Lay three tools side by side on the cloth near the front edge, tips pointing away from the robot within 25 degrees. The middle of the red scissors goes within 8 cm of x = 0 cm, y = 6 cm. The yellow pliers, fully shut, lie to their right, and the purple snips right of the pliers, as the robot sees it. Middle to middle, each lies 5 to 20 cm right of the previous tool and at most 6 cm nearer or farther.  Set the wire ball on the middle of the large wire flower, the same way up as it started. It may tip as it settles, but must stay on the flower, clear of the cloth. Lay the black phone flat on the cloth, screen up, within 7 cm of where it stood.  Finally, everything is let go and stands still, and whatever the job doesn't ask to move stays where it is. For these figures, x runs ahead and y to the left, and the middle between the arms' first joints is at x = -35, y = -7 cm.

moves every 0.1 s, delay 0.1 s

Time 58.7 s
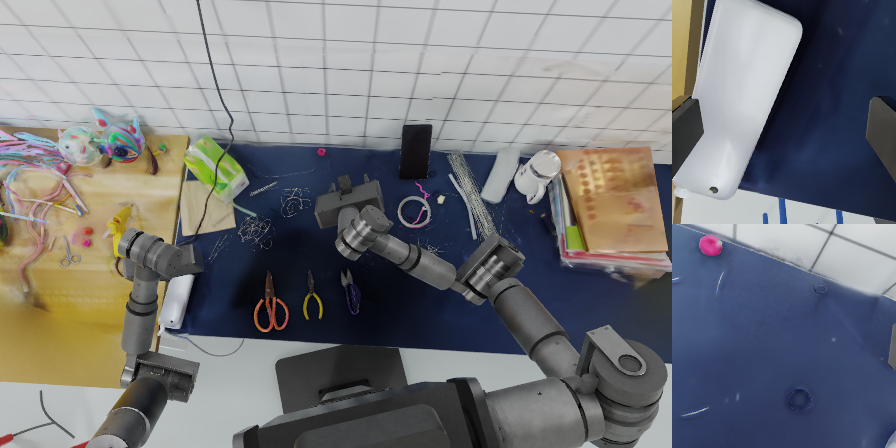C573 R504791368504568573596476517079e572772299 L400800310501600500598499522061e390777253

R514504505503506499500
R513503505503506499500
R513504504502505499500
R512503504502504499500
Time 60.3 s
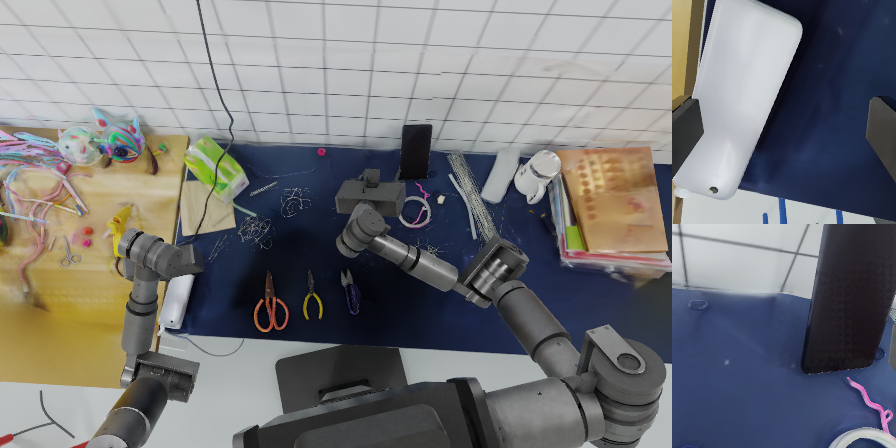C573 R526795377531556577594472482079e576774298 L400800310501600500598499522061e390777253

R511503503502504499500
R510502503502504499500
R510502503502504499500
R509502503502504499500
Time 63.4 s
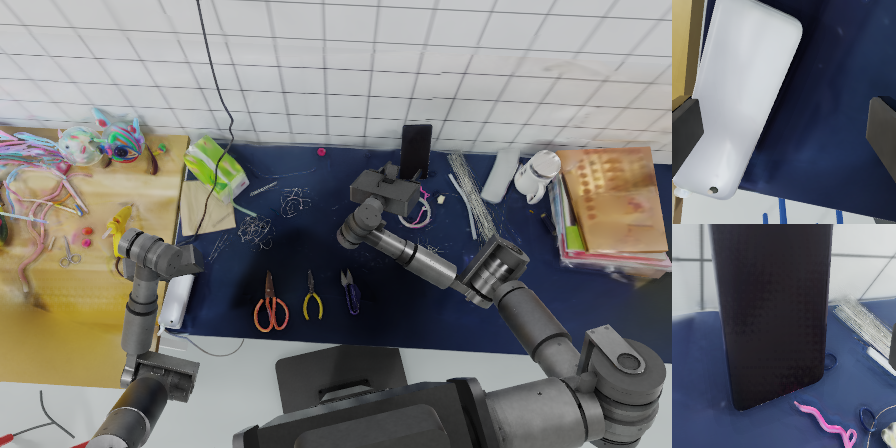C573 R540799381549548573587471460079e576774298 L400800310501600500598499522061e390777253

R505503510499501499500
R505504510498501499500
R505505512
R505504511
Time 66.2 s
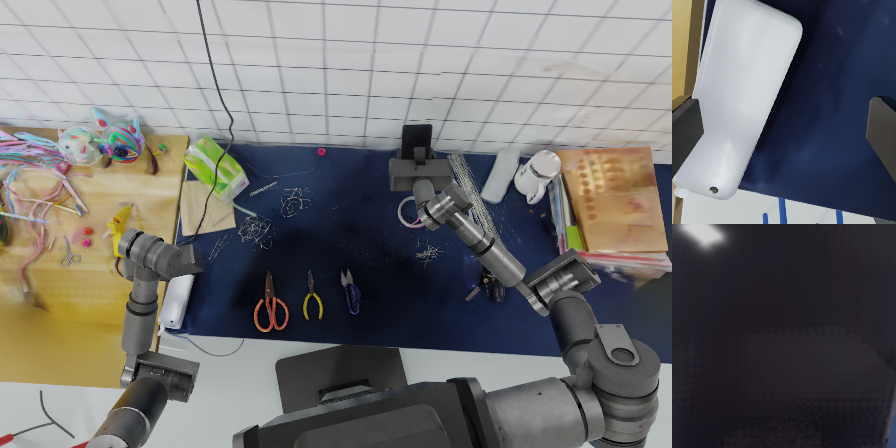C573 R548806397500558581600499501080e613780294 L400800310501600500598499522061e390777253

R504500500500500500460
R501500500500500500460
R500500500500500500460
R500500500500500500460
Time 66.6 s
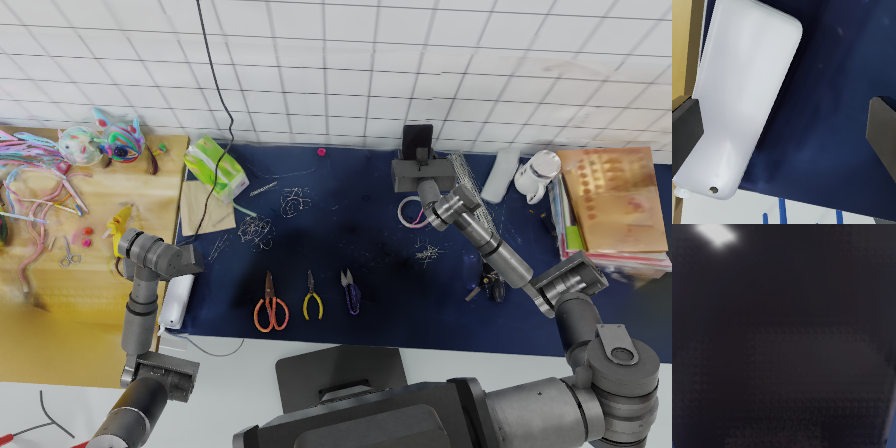C573 R548806397497558581600501503079e616780293 L400800310501600500598499522061e390777253

R499495496
R499490493
R499491494
R499491493
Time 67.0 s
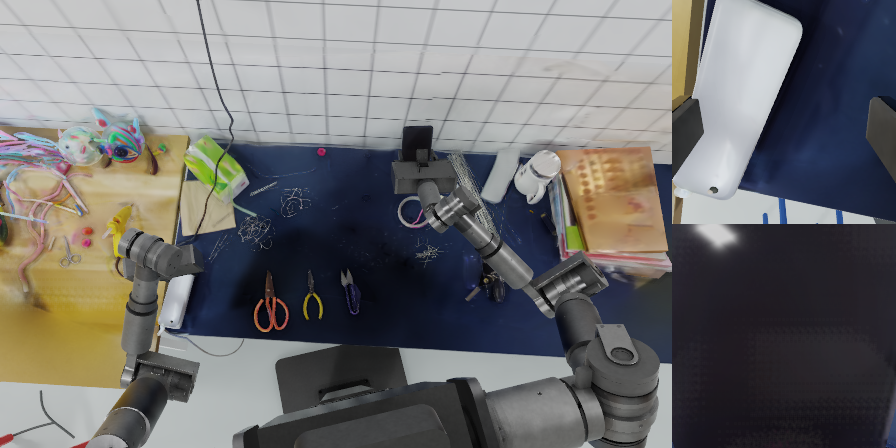C573 R548804395497558581600500503079e616780293 L400800310501600500598499522061e390777253

R499490491
R499489491
R499489491
R499489491
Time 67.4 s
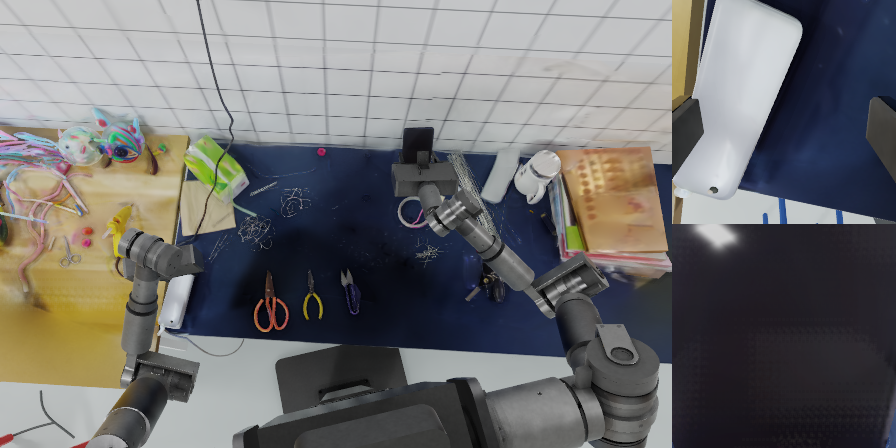C573 R548800391497558581600500503079e616780293 L400800310501600500598499522061e390777253

R499492494
R499492493
R499491491
R499491490
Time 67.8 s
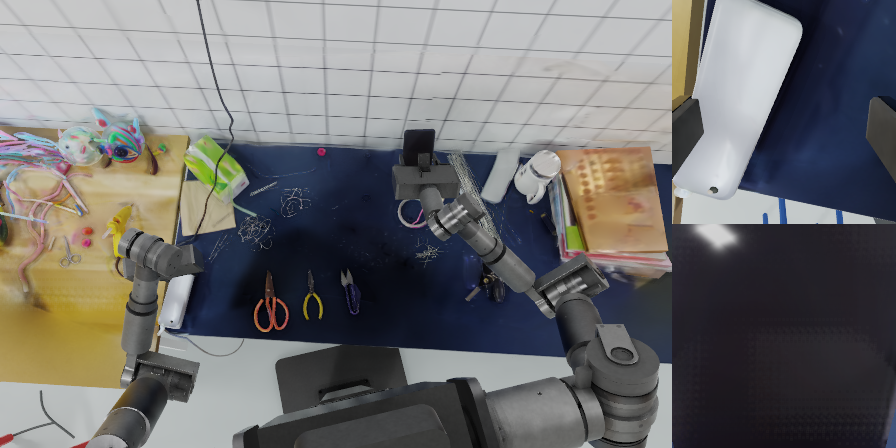C573 R547797388497558581600500503079e616780293 L400800310501600500598499522061e390777253

R499492492
R499496495
R499498499
hold
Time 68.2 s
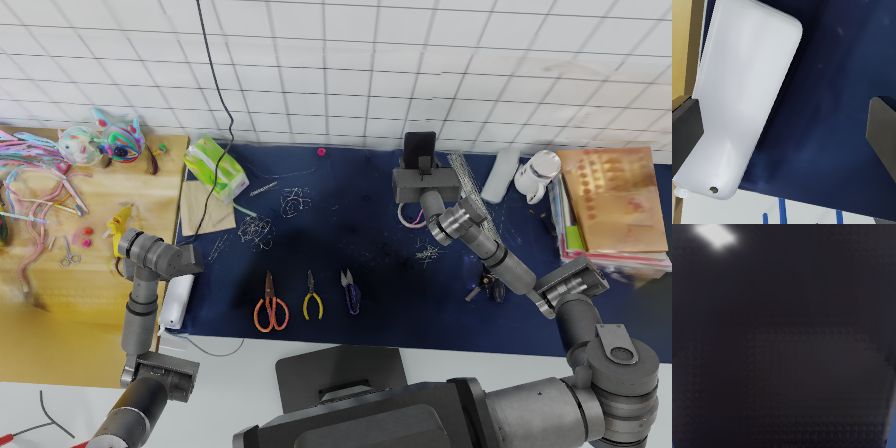C573 R547794385497558581600500503079e617780292 L400800310501600500598499522061e390777253

hold
R499502500498496498490
R498503500497492495490
R500504501497488493490
R499504502496485493490
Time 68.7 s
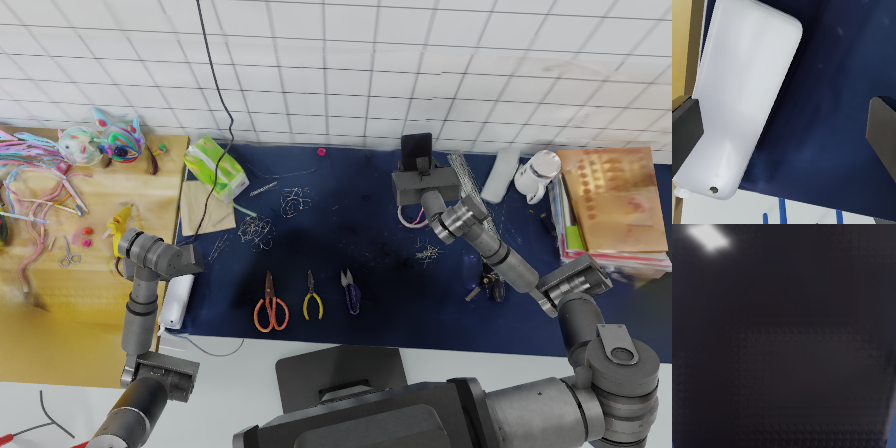C573 R546796384493561579599496512079e619779294 L400800310501600500598499522061e390777253

R501504503496486492490
R501503503497486492490
R500504502496485492490
R501504503496485492490
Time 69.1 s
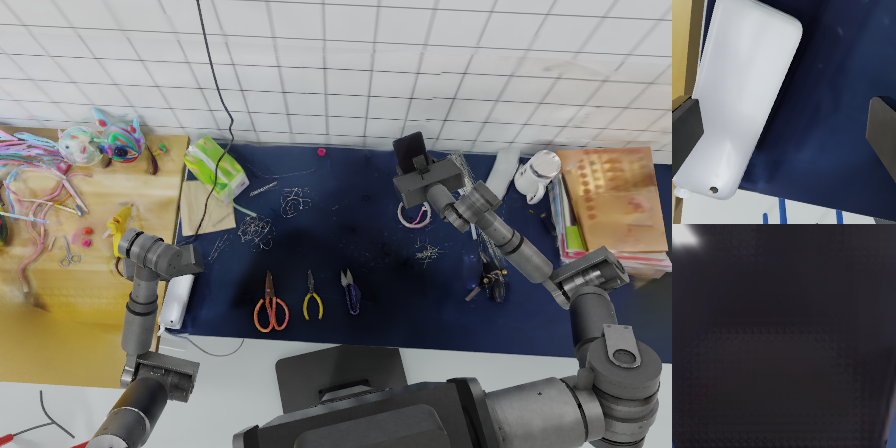C573 R545798384483568571593486535079e625775298 L400800310501600500598499522061e390777253

R500503504496485492490
R500504503496486492490
R499503503496486492490
R499504502496485492490
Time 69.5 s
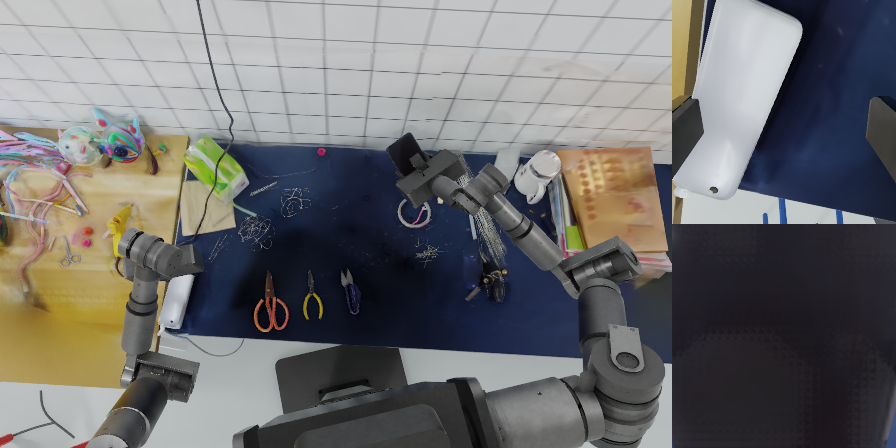C573 R544800384476575562579479557079e629769302 L400800310501600500598499522061e390777253

R499503503496485492490
R499504503496485492490
R498503503496486492490
R499503502496486492490
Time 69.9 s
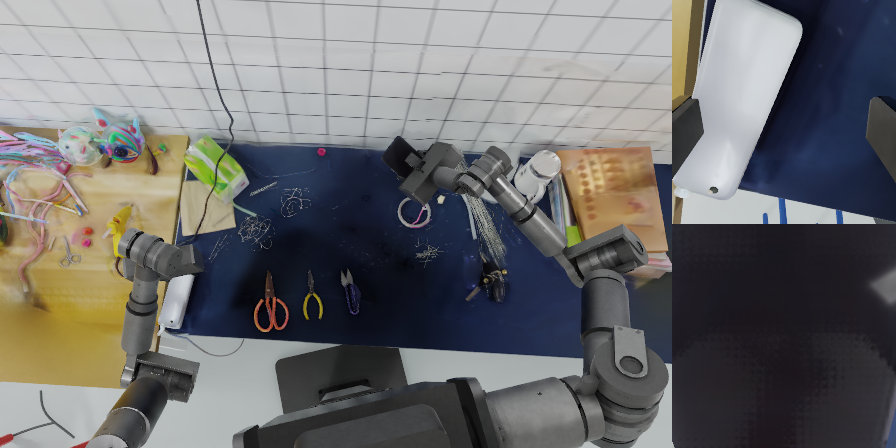C573 R543803385472582550561474575079e630764308 L400800310501600500598499522061e390777253

R498503503496485493490e489496508
R498504503496485493490e485498508
R495505501495486493490
R495504501495485492490
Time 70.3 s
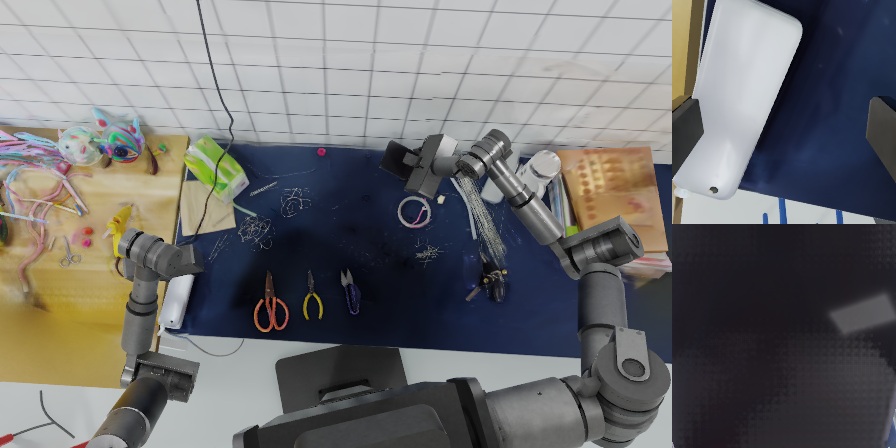C573 R543805385472588538538474588079e626762312 L400800310501600500598499522061e390777253

R496504502496485492490
R497504502496485492490e480496509
R497504501496485492490e476497508
R493504500495485493490
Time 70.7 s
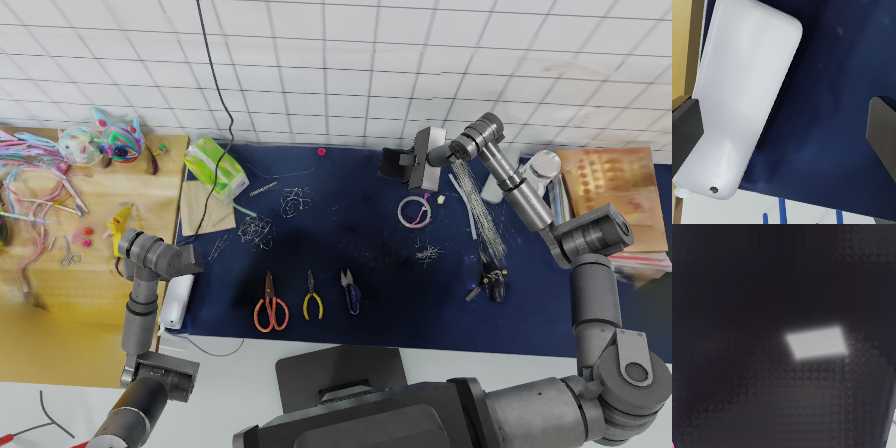C573 R543808385477594526513476596079e620758317 L400800310501600500598499522061e390777253

R495505501495485493490
R496504502496485493490
R496505501496485492490e473494507
R495504501496485492490e469495506
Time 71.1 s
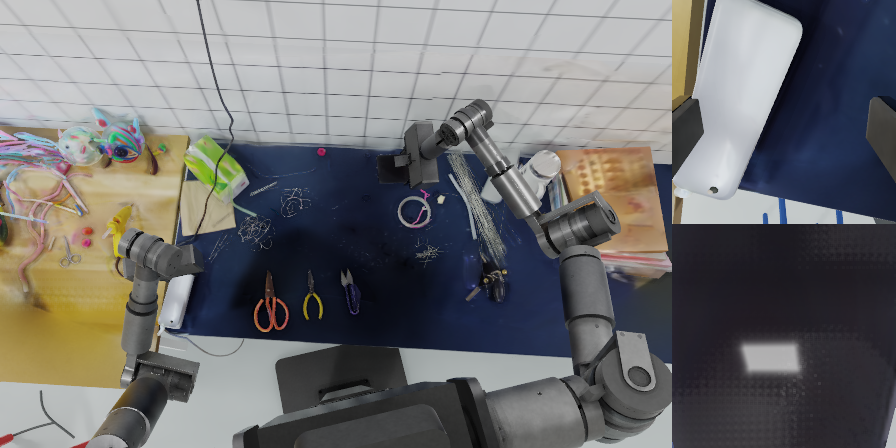C573 R542811385483597515488483598079e611754321 L400800310501600500598499522061e390777253

R492505499495485493490
R495506500496485492490
R495505501496485492490
R495506501496485492490e467490504
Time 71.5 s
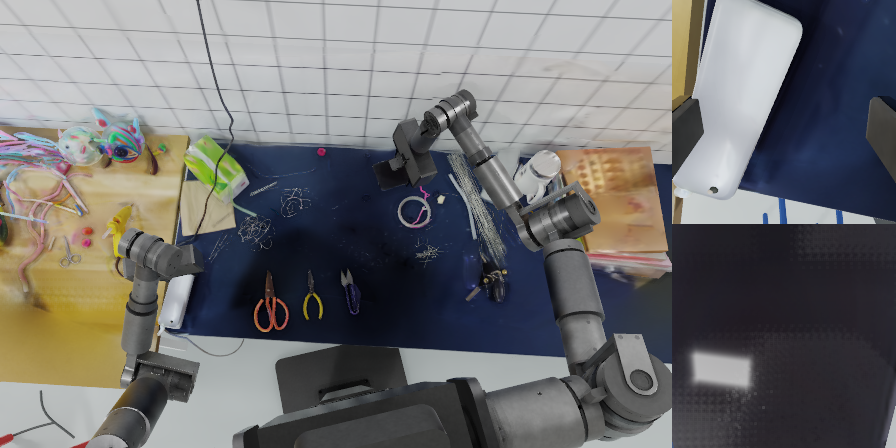C573 R541814385492600505464492593079e600750324 L400800310501600500598499522061e390777253

R496507502497489494490e470495500
R493510500497492497490
R497512501498496498490
R498511502
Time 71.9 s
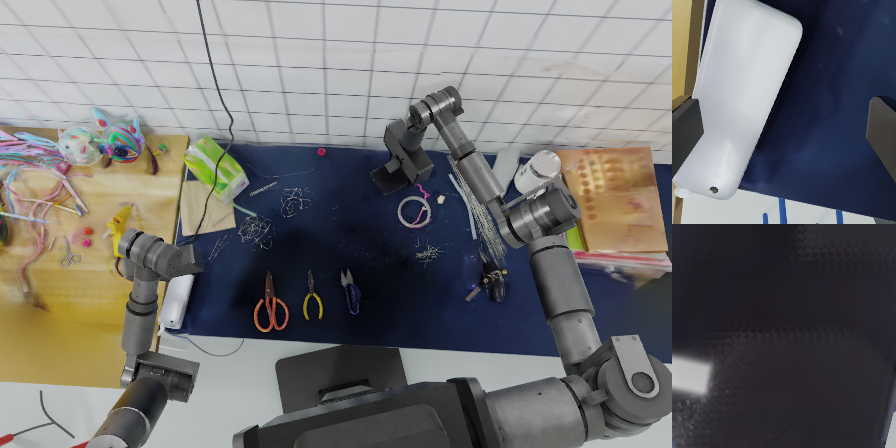C573 R540818386500600500450500587079e590748325 L400800310501600500598499522061e390777253

R499510501
R500509500
R500507500e493507494
R500505499e492507494
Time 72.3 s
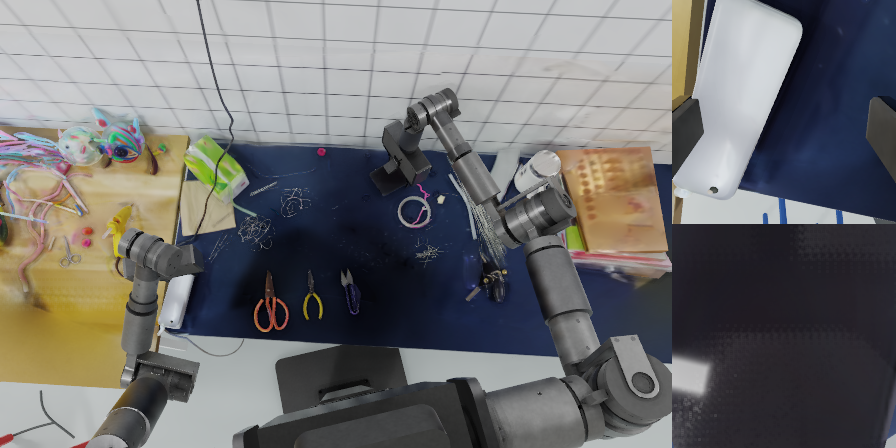C573 R540821387501600500450500586079e588748324 L400800310501600500598499522061e390777253

R496503497500500501514
R498501499
hold
hold
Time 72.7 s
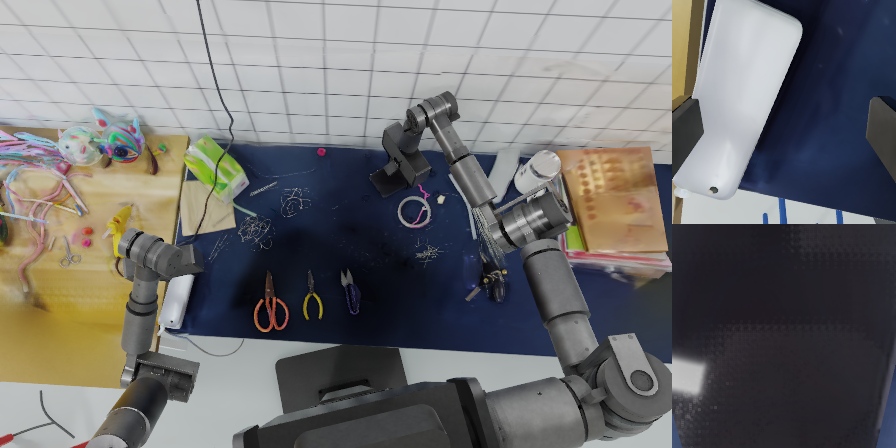C573 R540822387501600500449500586082e587750323 L400800310501600500598499522061e390777253

hold
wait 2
R500495500
R500490500
R500487501
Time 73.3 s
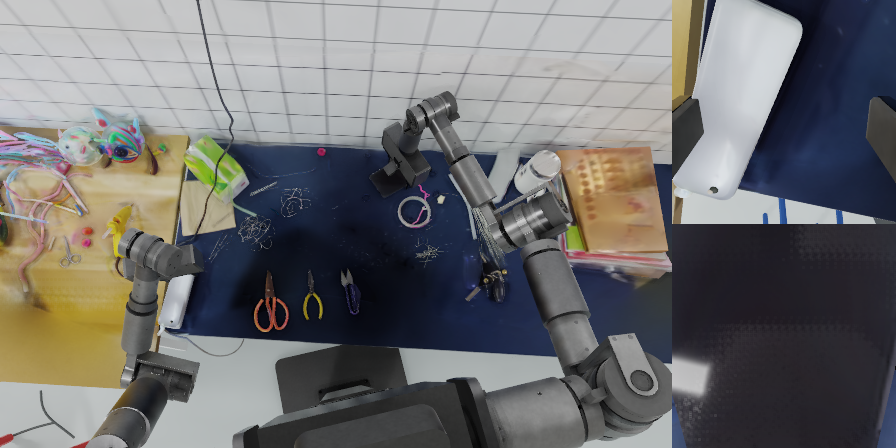C573 R539821386501600500449500586081e587749323 L400800310501600500598499522061e390777253

R500485501
R500485501
R500490501e495501498
R500491498e495504496
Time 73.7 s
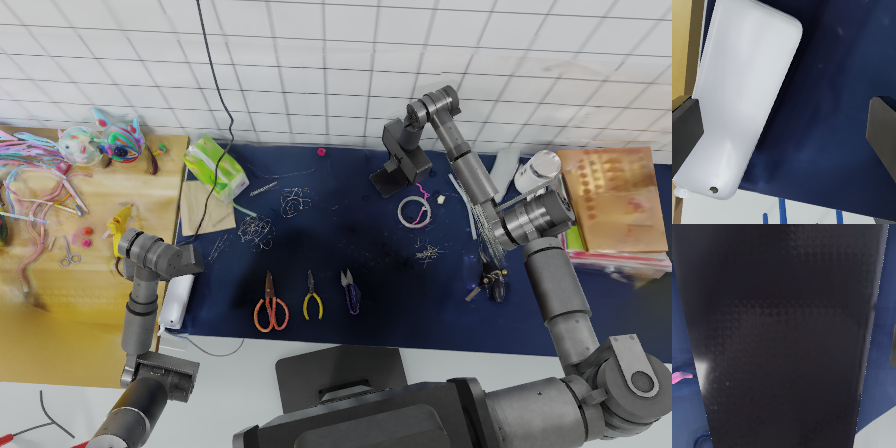C573 R540816387501600501449500586080e587748324 L400800310501600500598499522061e390777253

R497489493
R498488492
R499487493
R500488494
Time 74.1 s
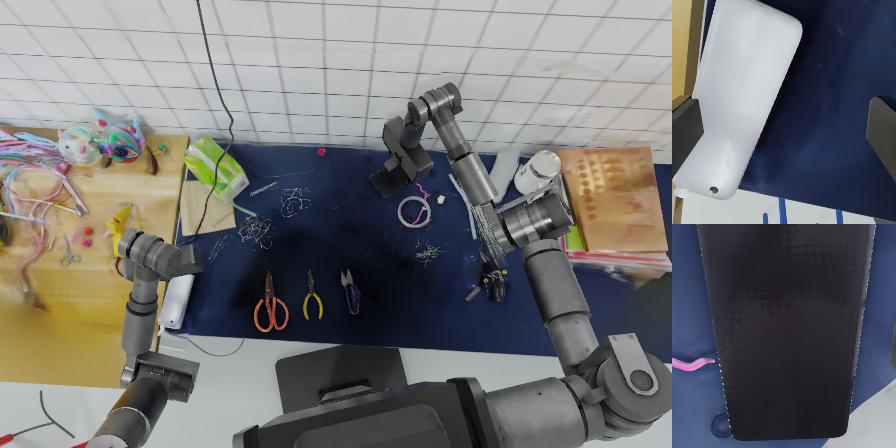C573 R539810384501600500449500586080e586749323 L400800310501600500598499522061e390777253

R500488495e496504496
R500489493e495506495
R497490489
R498490490
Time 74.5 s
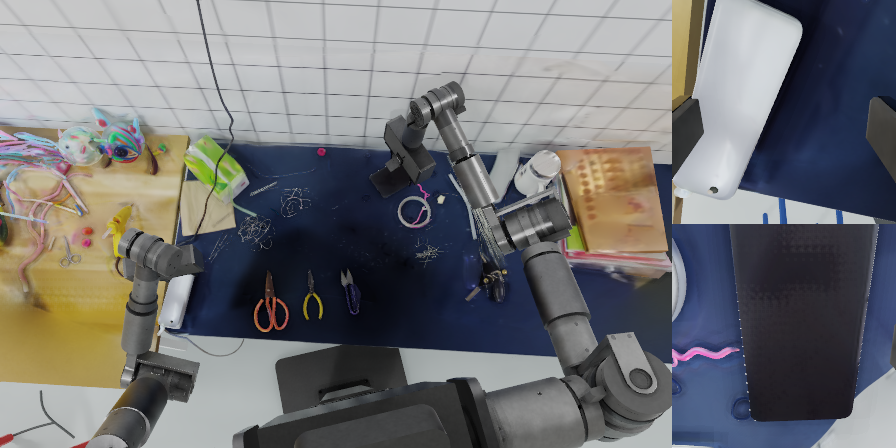C573 R539806381501600500449500586080e586751322 L400800310501600500598499522061e390777253

R499493494
R500497498
Re496502498
Re495502498
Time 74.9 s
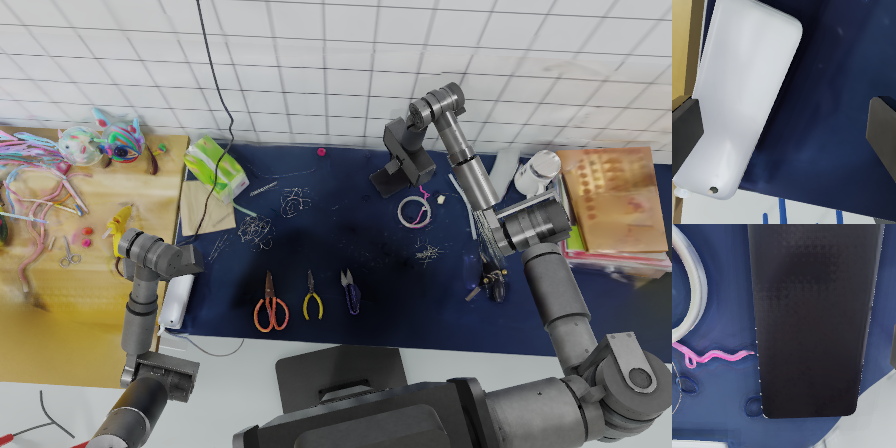C573 R539803379501600501449500586080e586751321 L400800310501600500598499522061e390777253

hold
hold
hold
hold
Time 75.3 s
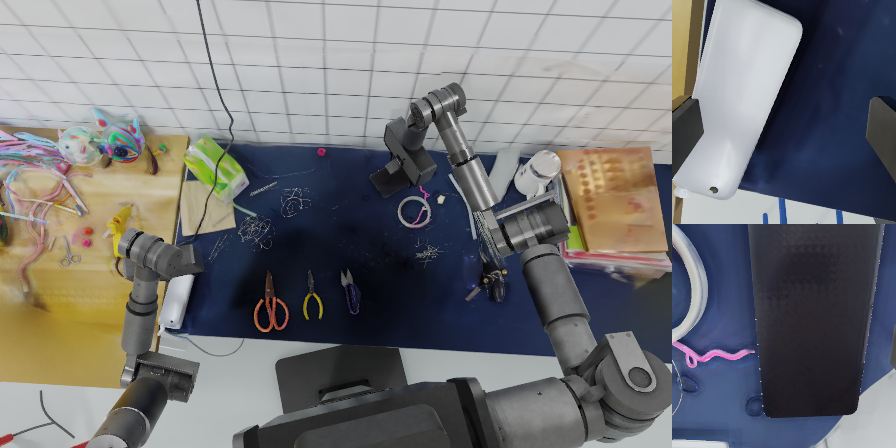C573 R539803379500600500450500586080e586752321 L400800310501600500598499522061e390777253

hold
hold
hold
hold
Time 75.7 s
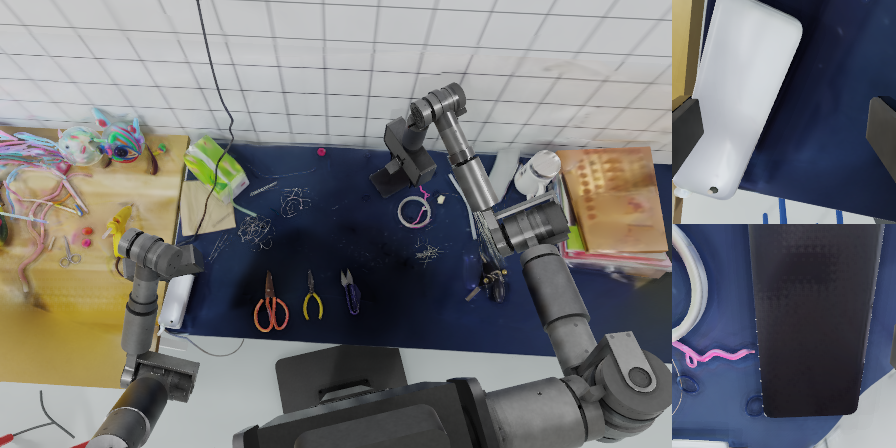C573 R539803379500600500450500586080e586752321 L400800310501600500598499522061e390777253

hold
hold
hold
hold
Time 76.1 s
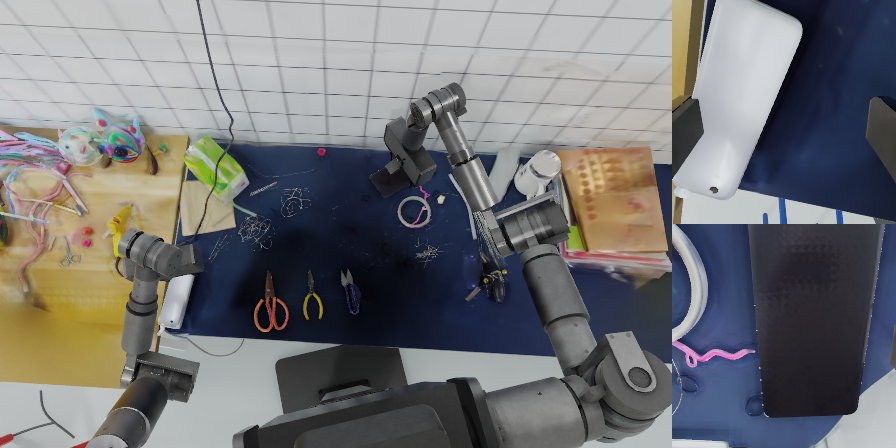C573 R539803379500600500450500586080e586752321 L400800310501600500598499522061e390777253

hold
hold
hold
hold
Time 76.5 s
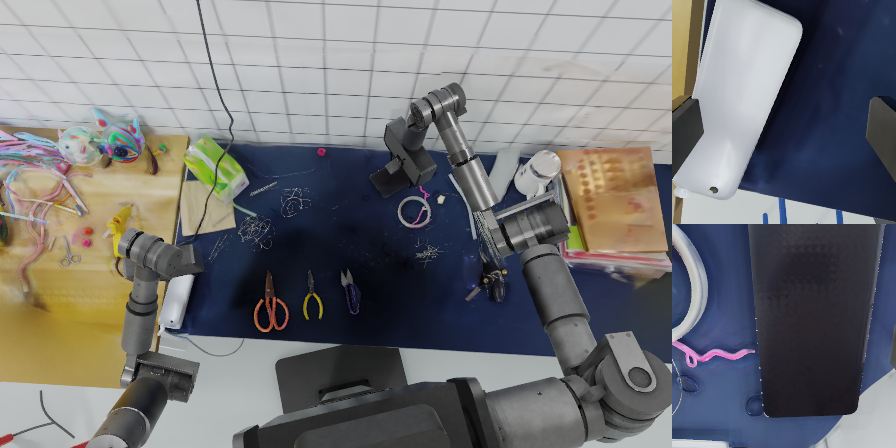C573 R539803379501600500450500586080e586752321 L400800310501600500598499522061e390777253

done
